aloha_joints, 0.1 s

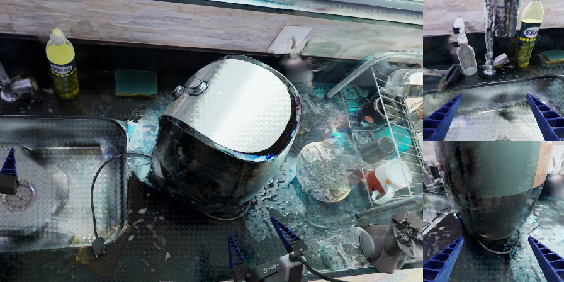R joints 65 -44 -14 -137 4 -17 -47, 243 -320 123, 93 26 -25, 27 -96 0, 103. L joints 12 11 -1 -133 16 39 94, 438 214 103, 95 -15 -28, -16 -99 1, 103. Camera 146 -19 866, 36 -28 -89, -11 -96 26
[0.213, 0.199, -0.015, -2.317, 0.285, 0.681, 1.641, 1.00, 1.141, -0.775, -0.236, -2.399, 0.072, -0.293, -0.823, 1.00]

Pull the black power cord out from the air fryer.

[0.213, 0.199, -0.015, -2.317, 0.285, 0.681, 1.641, 1.00, 1.137, -0.789, -0.225, -2.401, 0.076, -0.288, -0.824, 0.81]
